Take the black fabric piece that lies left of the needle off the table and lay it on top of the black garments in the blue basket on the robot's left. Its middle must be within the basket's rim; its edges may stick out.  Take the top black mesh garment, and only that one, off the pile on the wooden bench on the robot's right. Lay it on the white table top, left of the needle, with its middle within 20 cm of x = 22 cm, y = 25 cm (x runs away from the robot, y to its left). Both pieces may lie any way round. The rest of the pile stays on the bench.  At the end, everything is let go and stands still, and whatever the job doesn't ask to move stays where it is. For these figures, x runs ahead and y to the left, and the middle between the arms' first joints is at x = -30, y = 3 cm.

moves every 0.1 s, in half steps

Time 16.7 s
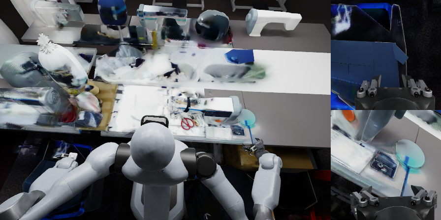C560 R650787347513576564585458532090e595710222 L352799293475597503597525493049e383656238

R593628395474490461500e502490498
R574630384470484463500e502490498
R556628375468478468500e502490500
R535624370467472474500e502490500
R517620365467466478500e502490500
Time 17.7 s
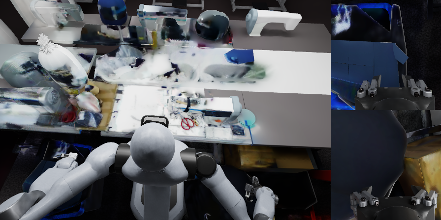C560 R660842285519592533529462588090e596706222 L352799293475597503597525493049e383656238

R443564361472468509500e502492500
R445550369475472511500e500492500
R448538384479478511500e500494500
R459526406482482509500e502496500
R468518428486486509500e502498500
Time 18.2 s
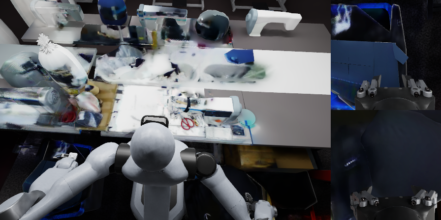C560 R646854254504599516508484598090e596704221 L352799293475597503597525493049e383656238

R484510457492494504500e502498500
R495504482e502500500
hold
hold
hold
hold
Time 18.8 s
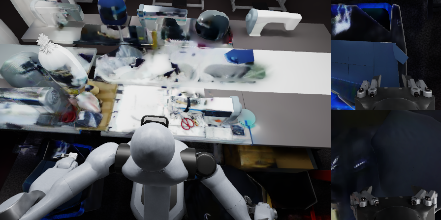C560 R643855249502599513506487599090e596704221 L352799293475597503597525493049e383656238

R500502500500492500474
R500506502500486502474
R500510500500486502482
R500512502500486500500
R498510500500488500500e525492521
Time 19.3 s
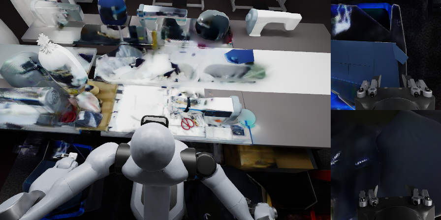C560 R643857249500599513496487599065e598705223 L352799293475597503597525493049e383656238

R500508502500488500500e529490523
R500508496498486500500
R498510496498486500500
R500510502500486500500
R500510506500488500500
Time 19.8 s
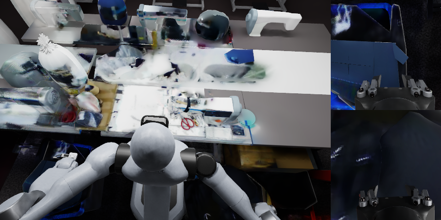C560 R643859249498599513483487598065e603704227 L352799293475597503597525493049e383656238

R500510502500490500500e517500517
R500510504500490500500e519500519
R500510500498490500500
R500510500500490500500
R502510502502490500500
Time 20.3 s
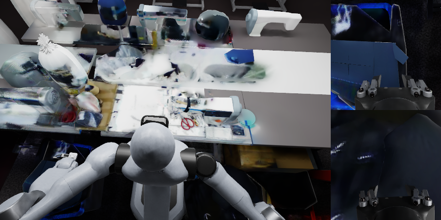C560 R643861249497599512474487596065e606705231 L352799293475597503597525493049e383656238

R502510502500492500500
R500510504500492500500
R500508506
R502510502
R502510504
